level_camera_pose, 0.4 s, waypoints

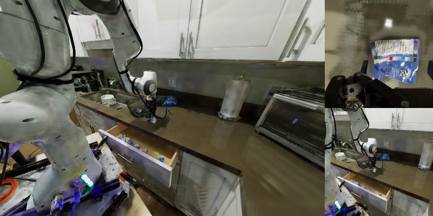R -77 424 662, 0 100 -1, -29 -1 -96, 88. Camera 448, 1 45 89, 100 -1 0
R481606416500600499471499404088

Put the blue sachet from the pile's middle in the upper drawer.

R481611416500600499470499404088
